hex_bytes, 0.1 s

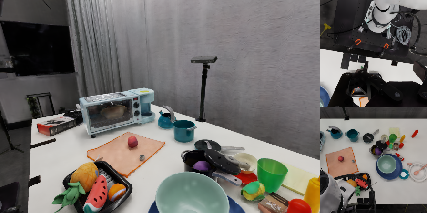R -372 2 304, -36 93 -12, -73 -20 66, 89. Camera 408, -1 29 96, 100 5 0

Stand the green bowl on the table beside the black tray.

75077C81F8217F080D000
